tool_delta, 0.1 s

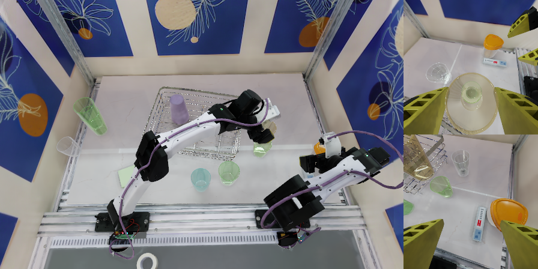R 403 779 383, -19 71 68, 97 1 26, 93. L 234 745 484, 77 61 18, 24 -1 -97, 72. Camera 950, -1 85 52, 100 1 0

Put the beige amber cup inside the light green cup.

R500500500500500500501 L492505533491504509459
